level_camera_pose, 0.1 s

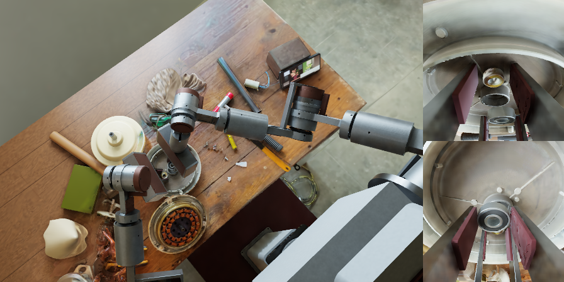R -129 1161 247, -18 97 -14, 59 -1 -81, 31. L -170 1186 211, 29 94 18, -52 0 86, 31. Camera 1206, 0 96 27, 100 0 0
R468790312482597486559499419031 L457797303529594518448500586031

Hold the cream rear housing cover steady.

R468791311482597486559499419000 L457797303529594518448500585030
